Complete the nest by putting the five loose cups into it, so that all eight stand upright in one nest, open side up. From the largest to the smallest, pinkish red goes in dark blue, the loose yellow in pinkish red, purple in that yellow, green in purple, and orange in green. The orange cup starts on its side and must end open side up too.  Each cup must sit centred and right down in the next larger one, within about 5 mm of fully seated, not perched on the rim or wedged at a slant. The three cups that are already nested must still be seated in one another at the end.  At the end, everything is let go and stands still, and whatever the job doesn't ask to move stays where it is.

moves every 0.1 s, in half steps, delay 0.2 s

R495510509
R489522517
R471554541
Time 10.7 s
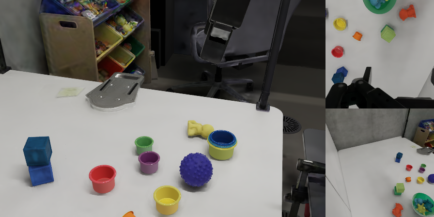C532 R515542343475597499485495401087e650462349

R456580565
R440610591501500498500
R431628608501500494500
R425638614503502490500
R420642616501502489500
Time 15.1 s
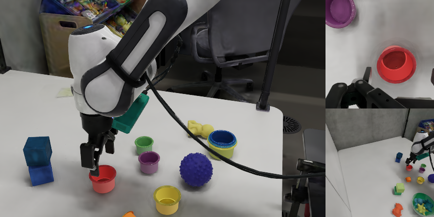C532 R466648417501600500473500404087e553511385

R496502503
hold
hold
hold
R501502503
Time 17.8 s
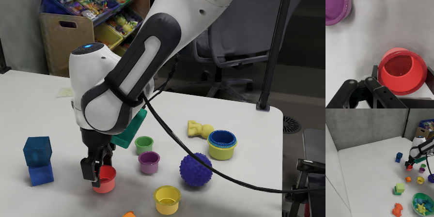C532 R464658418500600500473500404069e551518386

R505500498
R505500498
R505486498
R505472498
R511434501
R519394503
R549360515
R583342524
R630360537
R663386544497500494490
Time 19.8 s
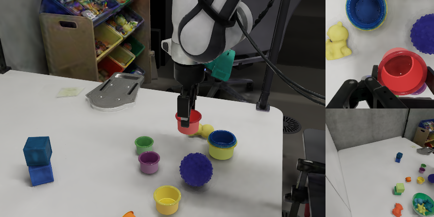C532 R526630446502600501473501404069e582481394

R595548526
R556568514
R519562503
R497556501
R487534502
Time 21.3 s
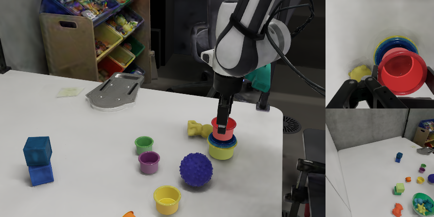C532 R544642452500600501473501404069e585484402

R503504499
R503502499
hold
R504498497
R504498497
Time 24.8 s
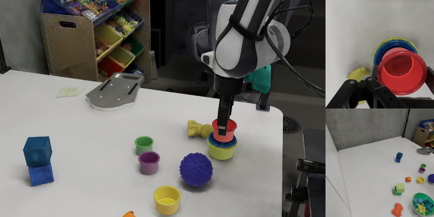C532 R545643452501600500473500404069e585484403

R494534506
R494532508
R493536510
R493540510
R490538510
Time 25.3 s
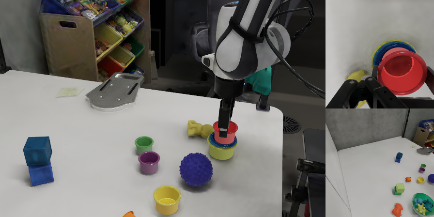C532 R546644451501600499473499404069e585485403

R490544510
R490550510
R490550510
R493550510
R493550510
R495548509
R495546509
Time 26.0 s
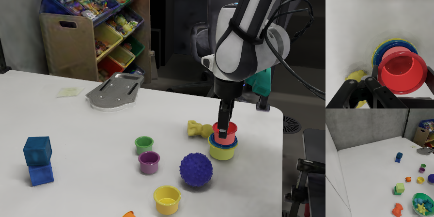C532 R545645451501600499473499404069e584486404

R493540512
R491528513
R493516510
R494504506
R497498501
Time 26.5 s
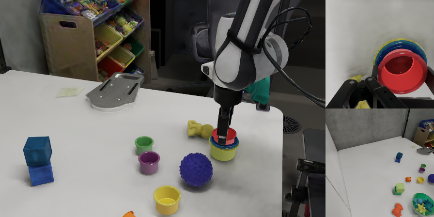C532 R545651452500600500473500404069e582490406

hold
R502498496
R502498496
R502498496
R502498496
R502498496
R502498496
R504498497
R504498497
R504498497
R504498497
R504498497
R504498497
R504498497
R504498497
R504498497
R503498499500500500518
R501496498500500500518
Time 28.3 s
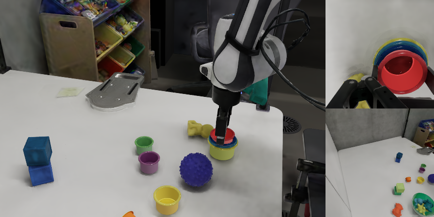C532 R545651453500600500473500404069e582490406

R501496498500500500518
R500496500500500500513
R495494504500500500505
R495494504
R495494504
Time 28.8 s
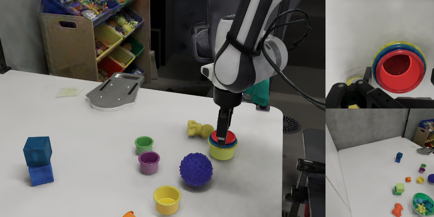C532 R545652452501600500473500404087e582490406

R496496503
hold
hold
hold
hold
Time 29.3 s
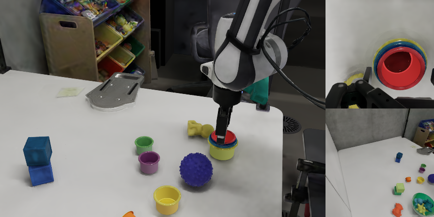C532 R545651452500600500473500404087e583489405

R500488500
R500472500
R490432488500496500500
R484396475500492500500
R460380435500484500500
R438378399501476498500
R419406364499470497500
R406436344499466497500
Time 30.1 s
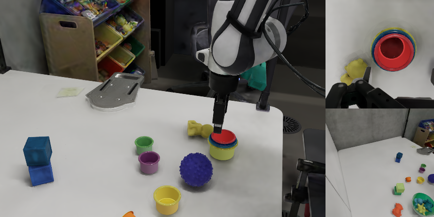C532 R540639450499600500478500402087e585482400

R404464340501464498500
R406480345501464498500
R406500353501464498500
R405512359501466498500
R415554382501470498500
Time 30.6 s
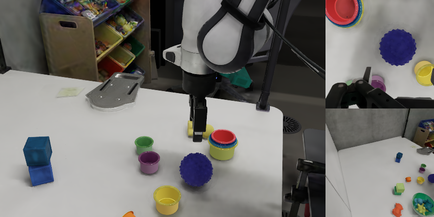C532 R521628422499600499503499400087e584475385

R422596404501472498500
R444626443501480498500
R458642473502488501500
R470624497
R476598510
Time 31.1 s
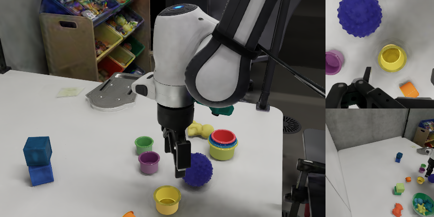C532 R509636400501600499524499403087e575479381

R479564514
R480536512
R481522510
R483514507
R486516506
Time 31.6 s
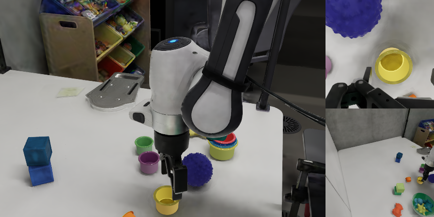C532 R507649400501600498526498403087e566489384

R488516505
R491518504
R494516503
R496512503
R498506504
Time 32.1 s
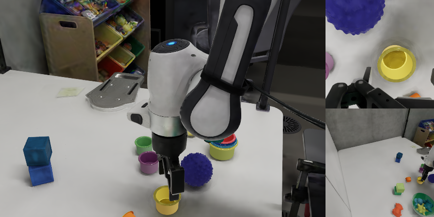C532 R506650400500600500525500403087e565490383

hold
R499500502
R500498500
hold
hold
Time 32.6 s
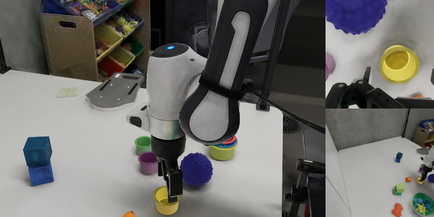C532 R505651401500600500525500403087e564491383

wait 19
R501506498
R503514499
R503528499
R500542500
R496544503
R491540504
R487530507
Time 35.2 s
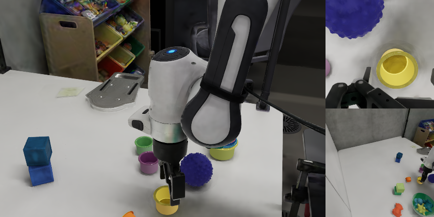C532 R507654399501600500525499403087e563493384

R485520510
R485512510
R485508510
R485508510
R488508510
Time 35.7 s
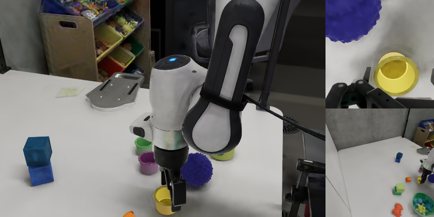C532 R507657399501600499525499403087e562495384

R491508509502500501460
R494508508502500501460
R495506504500500500460
R497502501500500500460
R500500500500500500460
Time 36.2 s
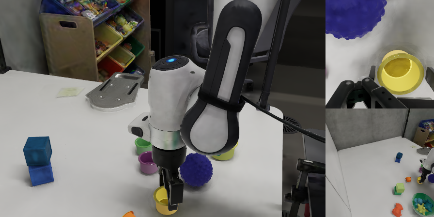C532 R506658401500600500525500403066e561496385

R501500498501500498460
R501500498501500498460
R501486498
R501472498
R503428499
R504384497501504498490
R510336498499508497490
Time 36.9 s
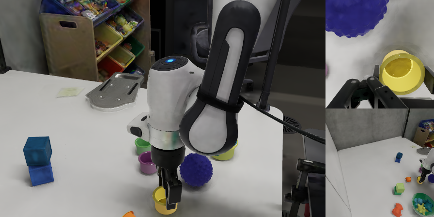C532 R505657401499600500525500403065e563494384

R520300492497512496490
R546294511497518496490
R573302530495522497490
R607362566495524497490
R630420592495524497490
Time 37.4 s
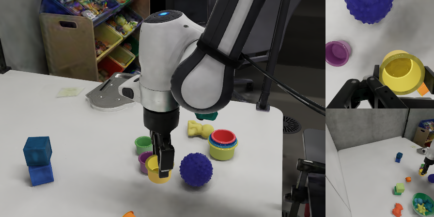C532 R502633405499600502520503402065e573481381

R642482607493524496490
R641522614492524498490
R631540615494522499490
R618546615495520502490
R606556611496518503490
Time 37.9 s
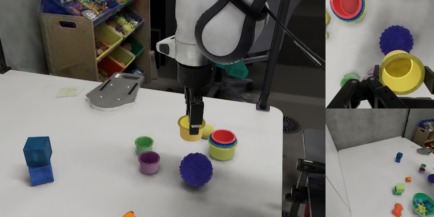C532 R523623426501600502503502400065e587472384

R597562608495516504490
R576570588495510504490
R555574572495506504490
R527564544
R507554522
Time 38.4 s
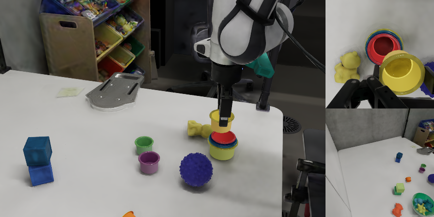C532 R545634449502600501491501400065e589478396

R492532507
R488514501
R488502498
R490496497
R491494495
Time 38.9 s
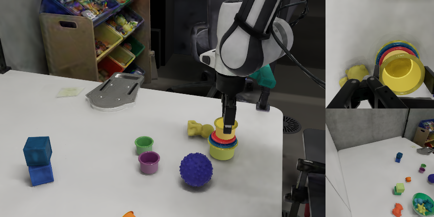C532 R547642453502600500490501400065e587483402

R494496494
R496496495
R499498497
hold
R503500499
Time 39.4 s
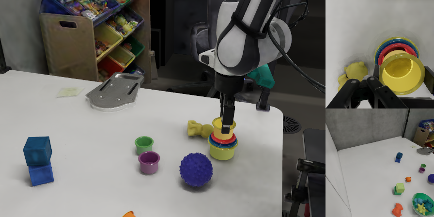C532 R545642452500600500491500400065e586483402

hold
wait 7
R504504497
R504508497
R504510497
R501514498
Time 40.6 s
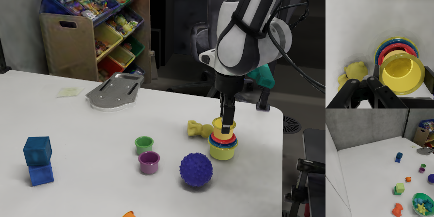C532 R546642452500600499491499400065e587483403

R500520500
R500524500
R500524500
R499526502
R498528504
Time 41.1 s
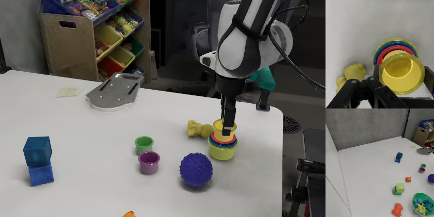C532 R546643452500600499491499400065e586484403

R498526504
R495526504
R494526506
R494526508
R494522508
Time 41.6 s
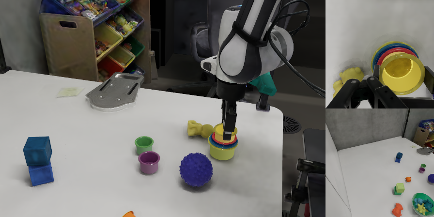C532 R547646451500600499491499400065e585486405

R494516508
R494512508
R494510508
R494508508
R494508508
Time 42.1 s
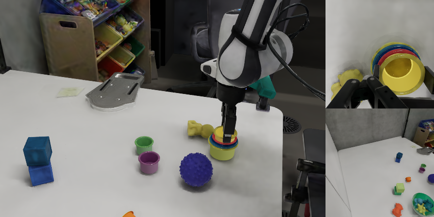C532 R547648451500600499491499400065e584487405

R494508508
R497508505
R498506504
hold
hold
hold
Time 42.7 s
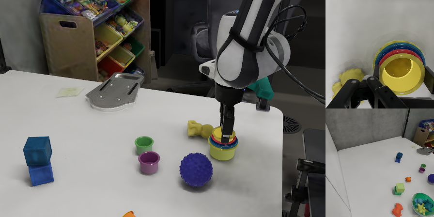C532 R546650452500600500491500400065e584489406

R501496498
R501496498
R501496498
R501496498
R501496498
R501496498
R501496498
R501496498
R501496498
R501496498
R501496498
R503496499
R503496499
R504496497500500500521
R504498497500500500521
R504498497500500500521
R504500497500500500515
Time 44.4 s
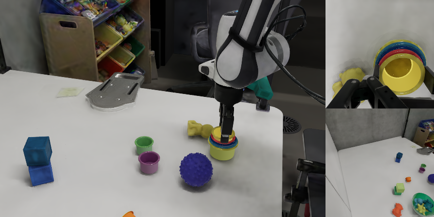C532 R546649452500600500491500400068e584489406

R505500496500500500506
R504500497
hold
hold
hold
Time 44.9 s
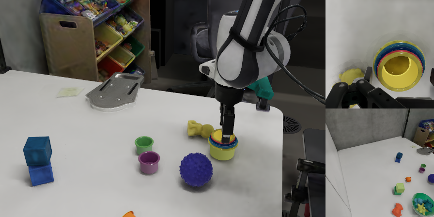C532 R546649452500600499491499400085e584488406

hold
R498488499
R498474499
R477444492500506500500
R457420486501512498500
R414416470501528498500
R379424456501540498500
R349448447501554498500
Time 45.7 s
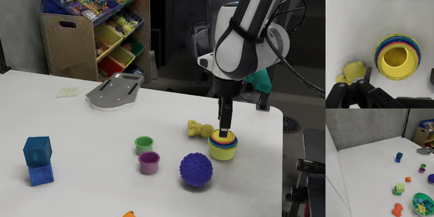C532 R543643452499600500487500401085e585485403

R336472447499562497500
R332498454499568497500
R331514460499570497500
R343552471501564498500
R354584477501558498500
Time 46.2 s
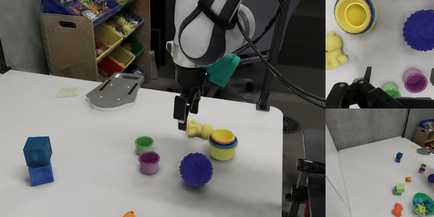C532 R516631440500600500456500410085e578482391

R392610490499546497500
R425624501499534497500
R455610512499522497500
R471588516501514498500
R475558516502508501500
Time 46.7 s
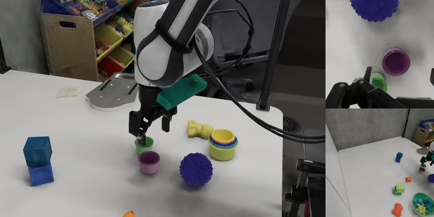C532 R497643433501600499431499427085e565493388

R476536512504506502500
R476524510504504502500
R479520509504504502500
R482522508
R486524506
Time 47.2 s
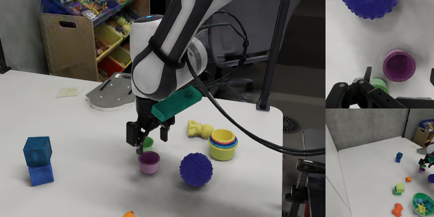C532 R495648434501600499430500429085e561499389

R486524504
R489520503
R492512502
R496506503
hold
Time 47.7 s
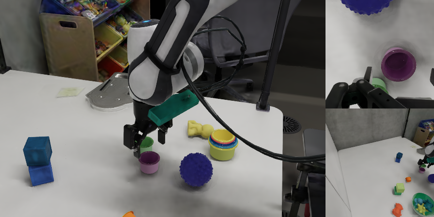C532 R494651435501600500429500430085e559502389

R502498501
hold
hold
R504498497
R504498497
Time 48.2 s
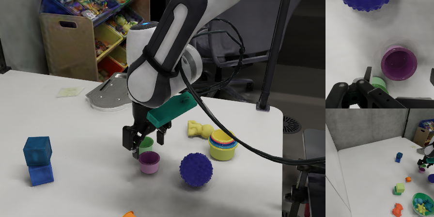C532 R493652435501600500429501430085e559503388

R504498497
R504498497
R504498497
R504498497
R504498497
R504498497
R504498497
hold
hold
hold
R499496497
R499496497
R499496497
R499496497
R499496497
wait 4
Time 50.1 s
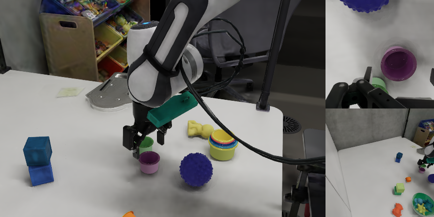C532 R493651435501600500429500430085e559503389

hold
R500510500
R500518500
R500532500
R499546502
R496548503
R495546504
R492536507
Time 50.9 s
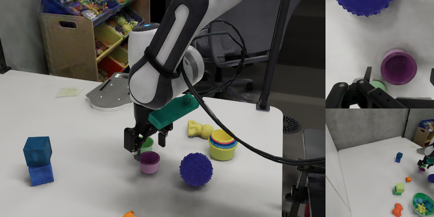C532 R495654434501600499429500430085e559503389

R488526510
R485520510
R485518510
R485518510
R488518510
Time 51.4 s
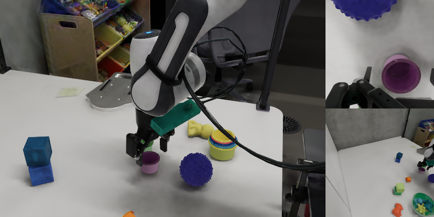C532 R495656434501600499429500430085e558505390

R492514507502500501460
R494508503500500500460
R497502501500500500460
R500498500500500500460
R501496498500500500460
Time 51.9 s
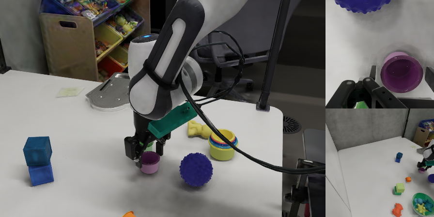C532 R493659435501600500429500430064e557508390

R503496499500500500460
R504496497500500500460
R504496497500500500460
R504496497
R504496497
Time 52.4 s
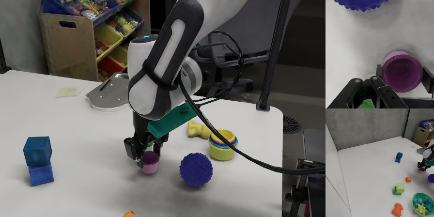C532 R493659435500600500429500430059e557508390

R504496497
R504496497
R504496497
R504496497
R504496497
R503496499
R503496499
R501496498
R501496498
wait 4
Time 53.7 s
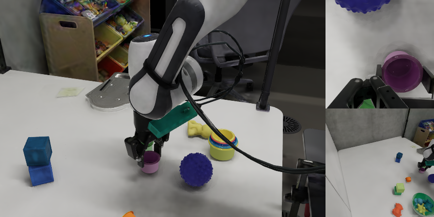C532 R494658435500600500429500430059e557507390

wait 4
R501486503
R501472503
R503428504
R506388501
R538354509
R569336514
R622366526497500494490
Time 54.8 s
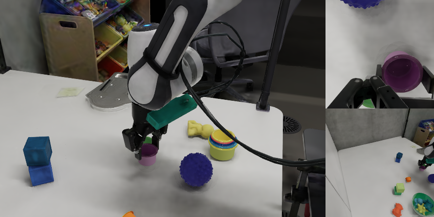C532 R492647436498600501429499430059e561500389

R662404536497500494490
R690454542497500494490
R699490547
R688514550
R678526549
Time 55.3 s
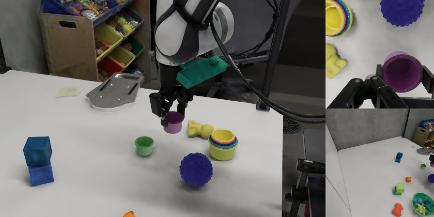C532 R517630444500600500428500431059e574483388

R641538541
R609544533
R559542520
R521542511
R494534506
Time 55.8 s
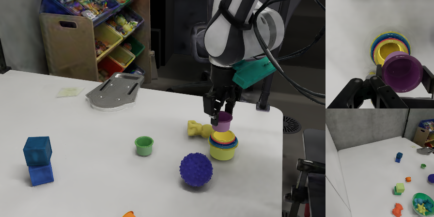C532 R546637452502600500428501431059e582480394

R486526506
R485518508
R487512511
R488510514
R489510512
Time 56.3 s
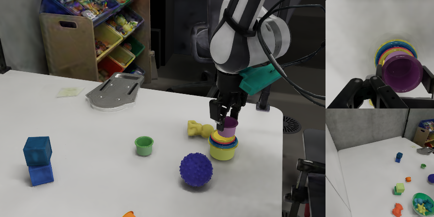C532 R547640451501600500428501430059e582482396

R492510511
R494510508
R497508505
R499504502
R500502500
